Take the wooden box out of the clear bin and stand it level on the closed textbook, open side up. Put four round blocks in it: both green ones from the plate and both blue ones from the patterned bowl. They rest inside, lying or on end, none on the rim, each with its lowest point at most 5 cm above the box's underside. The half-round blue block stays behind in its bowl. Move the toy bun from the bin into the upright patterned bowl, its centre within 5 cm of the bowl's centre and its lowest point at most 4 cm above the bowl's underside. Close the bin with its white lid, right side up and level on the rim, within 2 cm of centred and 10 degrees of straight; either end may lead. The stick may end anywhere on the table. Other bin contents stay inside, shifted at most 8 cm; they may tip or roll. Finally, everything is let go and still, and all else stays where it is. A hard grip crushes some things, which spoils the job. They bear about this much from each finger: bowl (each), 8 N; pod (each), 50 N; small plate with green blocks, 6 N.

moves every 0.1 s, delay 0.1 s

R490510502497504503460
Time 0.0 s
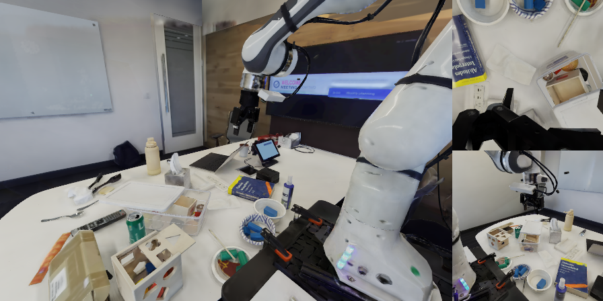C520 R515545422488599503435494424088e592437332

R480521504493507505460
R465536508488512509460
R453548512485515511469
R442559518482518513478
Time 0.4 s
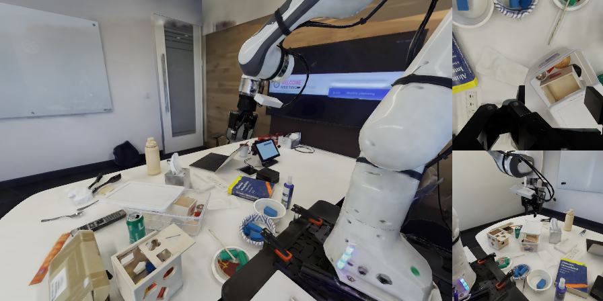C520 R509552420480598494428481433056e585437339

R435567523480520514488
R431571526479521515500
R429574528480522515500
R428575530480522515500
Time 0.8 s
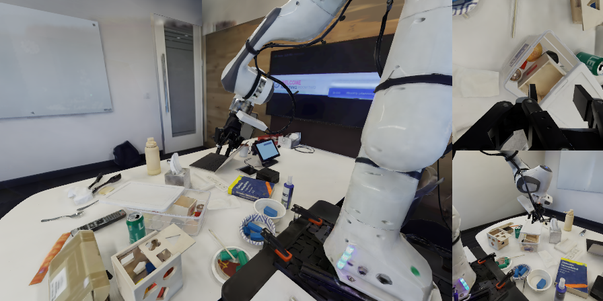C520 R488573423458588478420453463044e565443358

R427575529480522515500
R427573527480521516500
R428570526479520517500
R435561524481518516500
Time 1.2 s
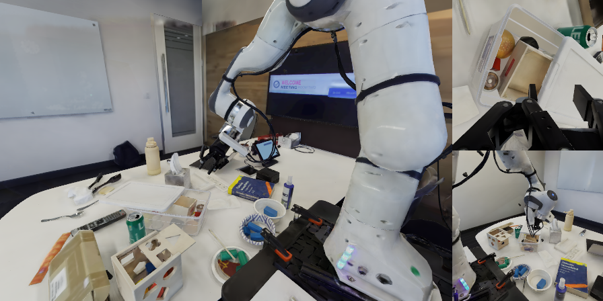C520 R471592427442577473422438490044e549455374

R442553524483516515500
R452541521487513512500
R459532518490511511500
R471518514494507508500
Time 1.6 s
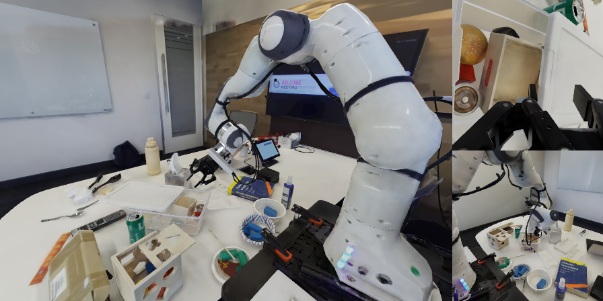C520 R458607432430566472429430512044e541470386

R481507510497503506500
R488499508499501504500
R492495507500501503500
R494495505
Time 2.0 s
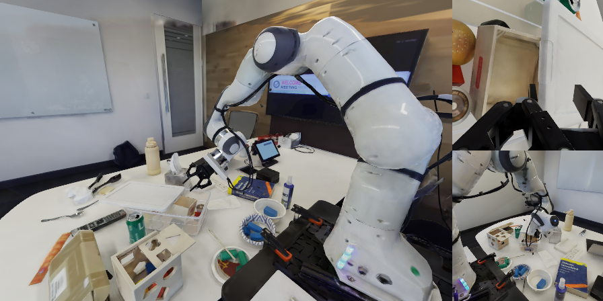C520 R455610433428563472432429515044e539476390

R495496503
R497497502
R498499501
hold
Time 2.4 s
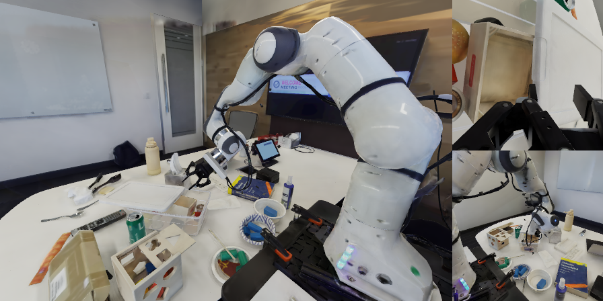C520 R454609434426562472433427516044e540476390

hold
hold
hold
hold
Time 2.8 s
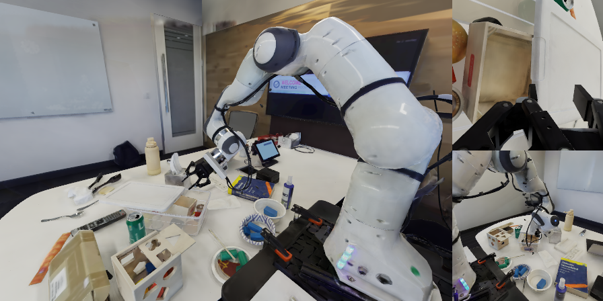C520 R453609434426561472433427516044e540476390

hold
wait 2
R495507497504503503500
R490515493507506507500
R488524489509508508500
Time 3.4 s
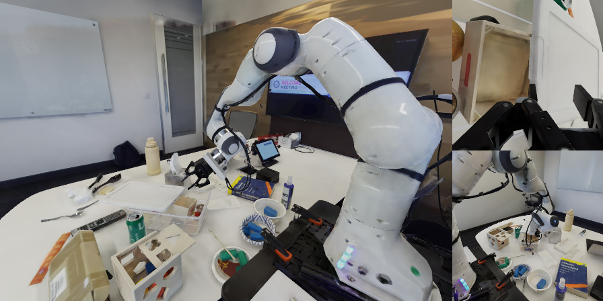C520 R451609434423558476437424516044e539477390

R490530486510509507500
R490528487508506505500
R488524490506504503500
R487518495504502502500
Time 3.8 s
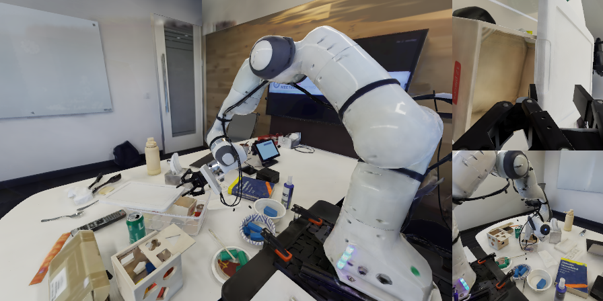C520 R446618429416552486446417514044e537483392

R484515500503501501500
R489510502
R494508502
R498499502502501503486
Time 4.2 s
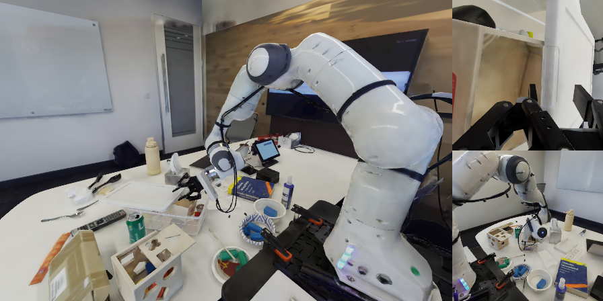C520 R442620429414550487448415513044e536486393

R499491502503501507486
R499484501504501511489
R501480500504500513500
R504481497503500513470
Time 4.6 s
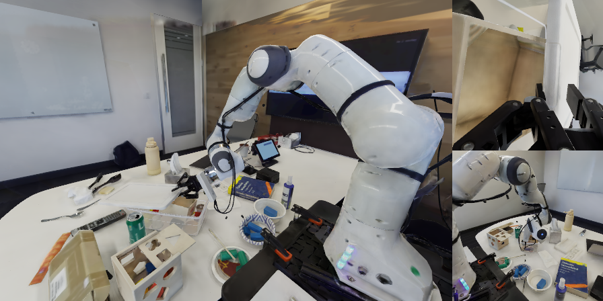C520 R440617431410542490457410510030e537487395

R506482496503500513470
R506485494502500511473
R506488493502499509482
R507495492501499504486
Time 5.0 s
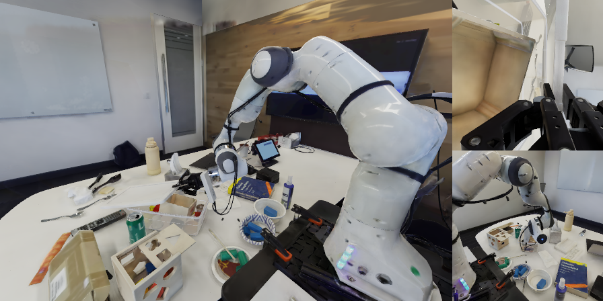C520 R440611432405529491470405508013e540487397

R507499491501499502487
R505499491500499501488
R504498492500499500488
R503498492
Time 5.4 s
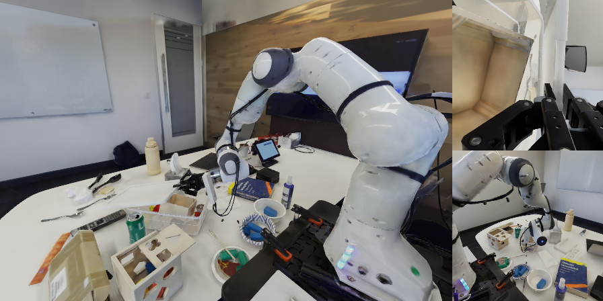C520 R441611432404528491472404507013e541487398

R503498493
R503498493
R503497495
R503496497
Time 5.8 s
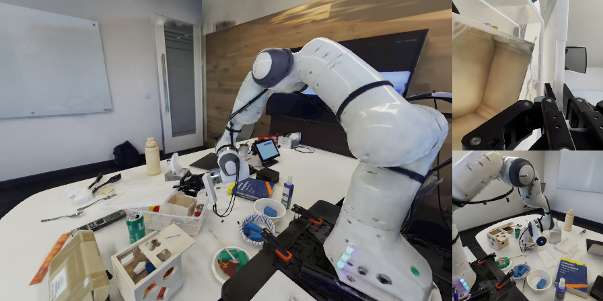C520 R441612430404528491472404506013e541487398

R503496499
R502496500
R501497501
hold
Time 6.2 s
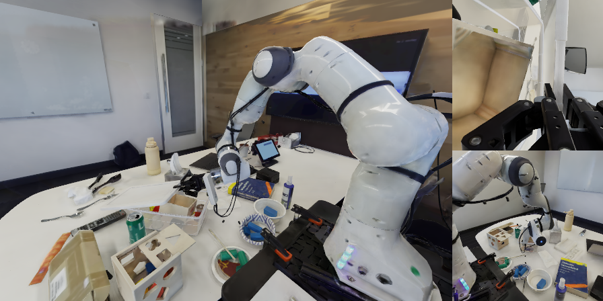C520 R442611430404528491472404506013e541486398

hold
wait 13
R491494502
R482486504
R469483506499499499490
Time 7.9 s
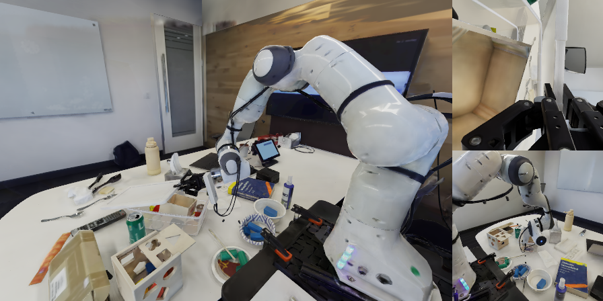C520 R441610430404527491472404507013e541486397

R458482507500498497490
R446488507500496496490
R439495507499495494490
R436506508499494493490
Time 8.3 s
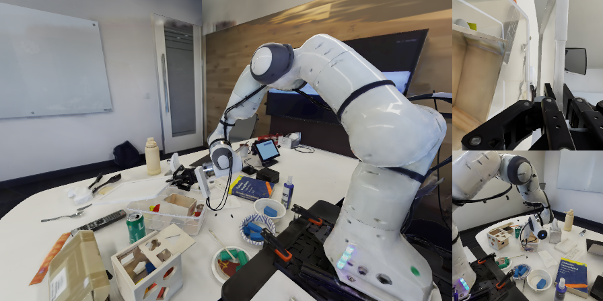C520 R427603432406531488468405507013e536487394

R436517510499495493490
R442528511499497493490
R448536513499498492490
R459537512499499493490
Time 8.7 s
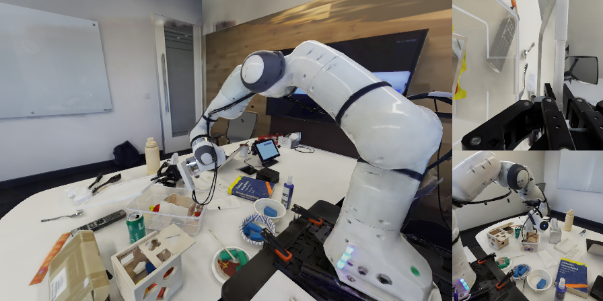C520 R413606433408537484462408507013e530494391

R466534512500500494490
R476525511500500496490
R485517509
R491511508
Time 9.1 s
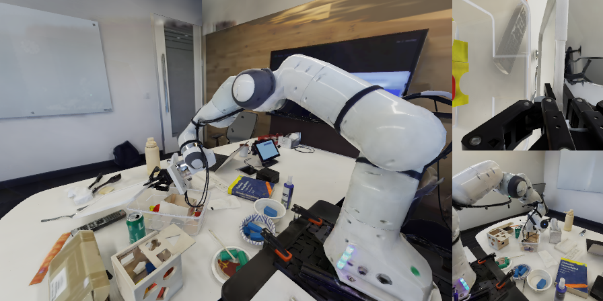C520 R405613435410541483457410508013e525503390

R494508507
R496507505
R496507503
R497507502
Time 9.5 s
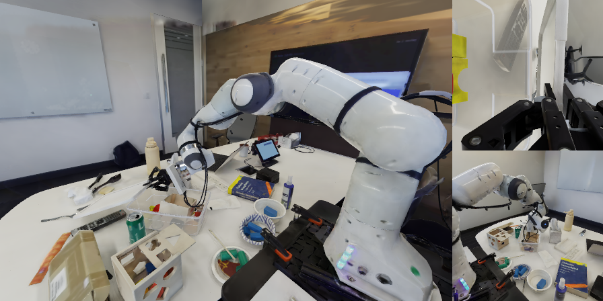C520 R405613436410541483457410508013e524505390

R497505501
R498503500
hold
hold
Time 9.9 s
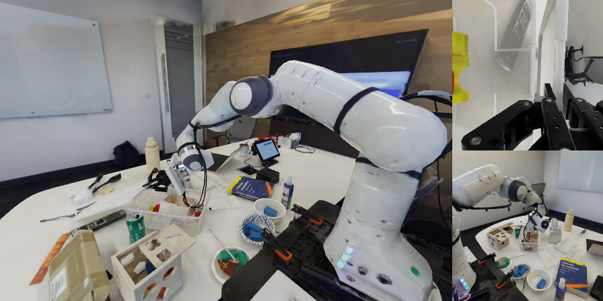C520 R404614436411541483457410507013e524507389

hold
hold
hold
hold
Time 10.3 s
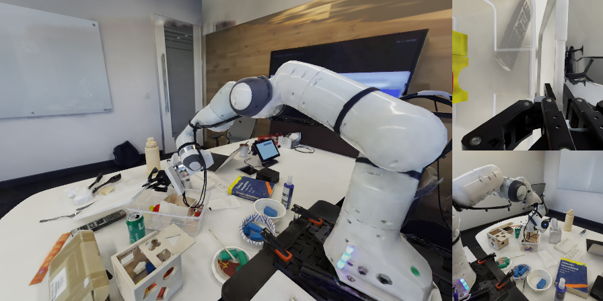C520 R404614436411542483457410507013e523507389

hold
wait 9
R501505499500500498490
R500510500499500495490
R499515500499500493490
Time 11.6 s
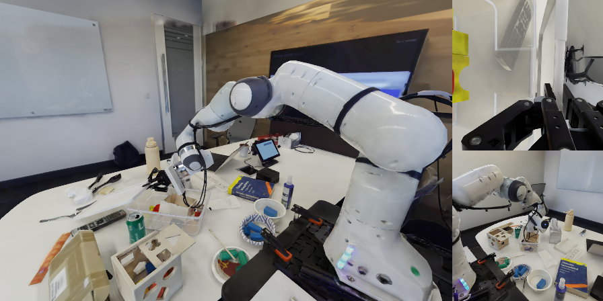C520 R404615436411542483456411507013e523507389

R498519500499500491490
R498519500499501492523
R499518500500501494523
R499517500500501496522
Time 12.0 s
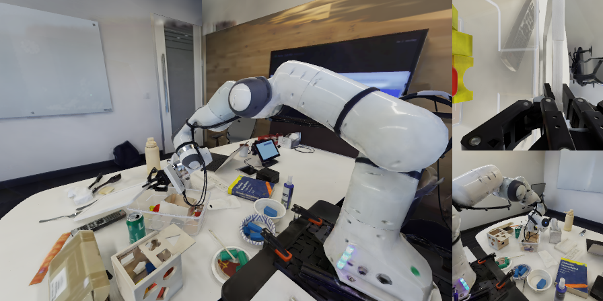C520 R404617436414548482450414508022e522507388

R497510501500500499514
R495504503500500501505
R495501504
R495501503
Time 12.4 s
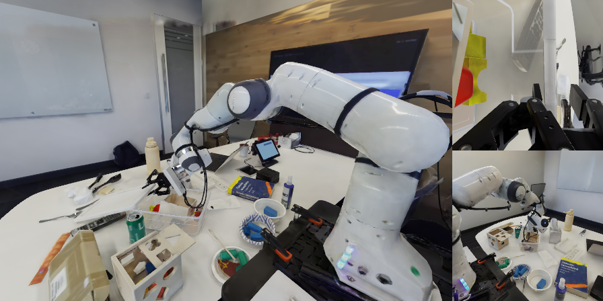C520 R404619436415549482449414509036e522509388

R496501501
R497501500
R499500499
hold
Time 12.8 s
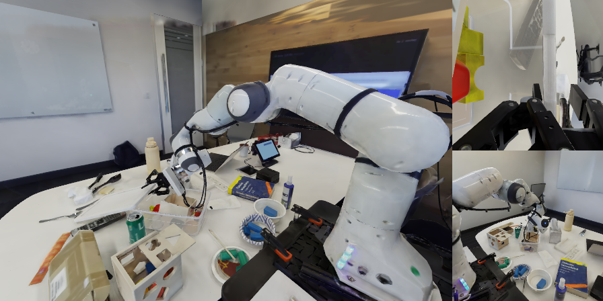C520 R403620437414549483450414508036e521510388

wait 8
R510492501
R520486503
R525480503499499497500
R527476502498498494500
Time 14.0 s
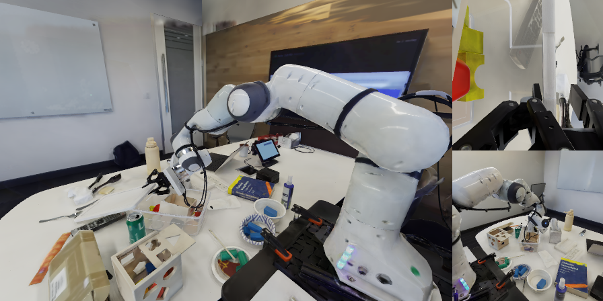C520 R405619438414549482449414509036e522508388

R525471499495496489500
R521469496493494485500
R521467493492492481500
R521467491492490478500
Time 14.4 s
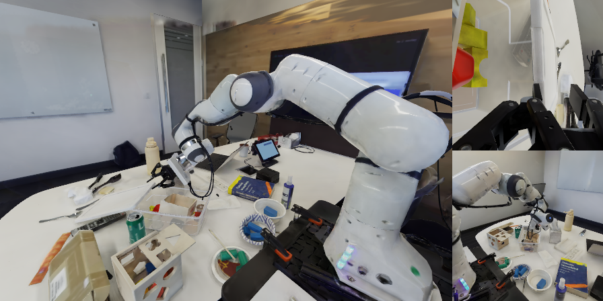C520 R411611440422557474439421510036e523501388

R524476487498486482500
R526484485504483487500
R530495482510478492500
R534502479514473495500
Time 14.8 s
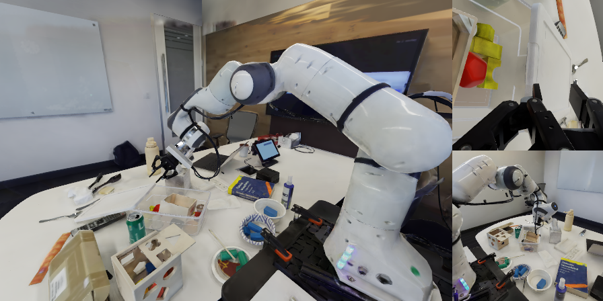C520 R417605437438569464426432497036e523495385

R537503476518468498500
R538502475520465500500
R539500474521464501500
R540498473521463501500
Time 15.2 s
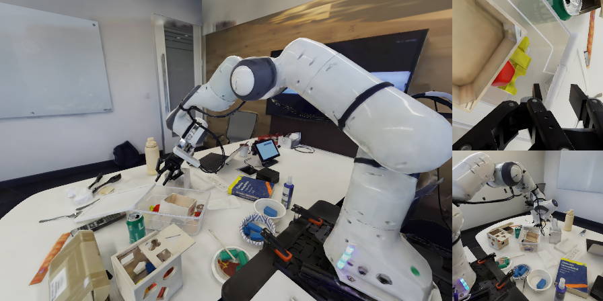C520 R426607433453578459431439462036e523491383

R541498472521462501500
R541497472521462501500
R540498473521463501500
R539498475522464501500
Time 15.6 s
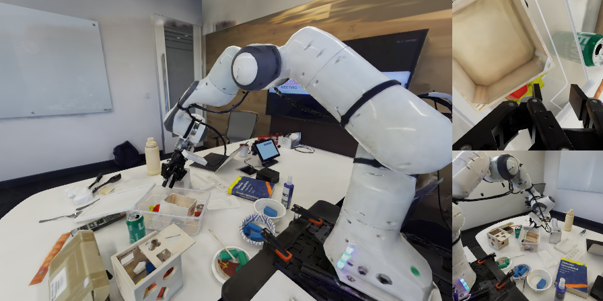C520 R437608426469586461451450429036e523484379

R535498477520467502500
R532497479518470502500
R527497483515476502500
R523496486512480502500
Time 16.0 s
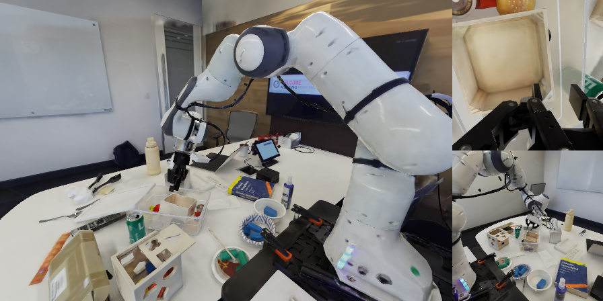C520 R445609421480593468475464410036e524477373

R516496490509486502500
R511496494506491502500
R507496496504495502500
R504496498503496503500
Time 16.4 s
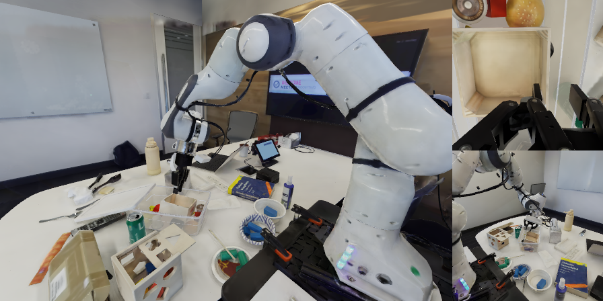C520 R448609419483594471483468407036e525474371

R503496498503496503500
R502496498503497503500
R501496497502498502500
R500497496
